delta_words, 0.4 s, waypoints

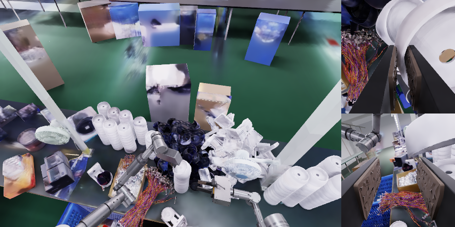R 144 1034 365, -97 0 22, 22 27 94, 36. L -1 1017 483, 29 96 -5, 83 -27 -48, 9. Camera 1433, -1 75 66, 100 2 0

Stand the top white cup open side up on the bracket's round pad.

R right 0 close 1 L left 28 down 27 near 45 tipnear 5 cw 2 tipright 28 close 9
